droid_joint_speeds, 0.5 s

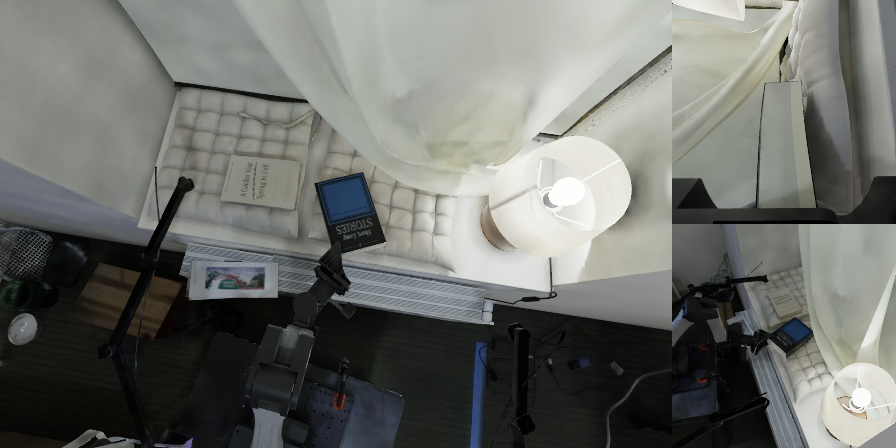R joints 5 137 47 84 25 90, 521 11 97, 94 -34 -9, -10 -1 -99, 43. Camera 364 -45 1046, 22 8 -97, 33 -95 0

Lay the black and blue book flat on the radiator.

[0.00, 0.01, 0.00, 0.01, -0.01, 0.00, 0.99]
